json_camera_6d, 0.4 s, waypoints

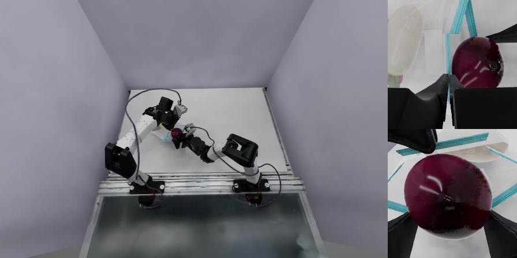R -100 51 960, -69 -54 48, 71 -38 59, 76. L -130 -14 923, 30 11 95, 71 64 -30, 4. Camera 951, -2 -50 -87
{"right": {"position": [-0.100, 0.051, 0.960], "rotation": [0.131, -0.753, -0.645, 0.711, -0.383, 0.591], "gripper": 0.076}, "left": {"position": [-0.130, -0.014, 0.923], "rotation": [0.633, -0.765, -0.118, 0.712, 0.635, -0.300], "gripper": 0.004}}

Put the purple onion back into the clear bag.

{"right": {"position": [-0.091, 0.049, 0.936], "rotation": [0.111, -0.819, -0.563, 0.726, -0.319, 0.608], "gripper": 0.055}, "left": {"position": [-0.130, -0.014, 0.923], "rotation": [0.633, -0.765, -0.119, 0.711, 0.635, -0.303], "gripper": 0.000}}
